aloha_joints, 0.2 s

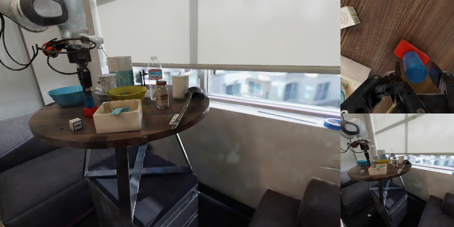R joints -38 -27 39 -136 18 114 14, 434 38 83, 0 0 -100, 40 92 0, 46. Camera 66 -596 240, 76 54 -36, 56 -83 -5
[-0.663, -0.477, 0.676, -2.375, 0.311, 1.985, 0.251, 0.52]

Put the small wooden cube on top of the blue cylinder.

[-0.664, -0.477, 0.670, -2.355, 0.311, 1.959, 0.250, 0.64]
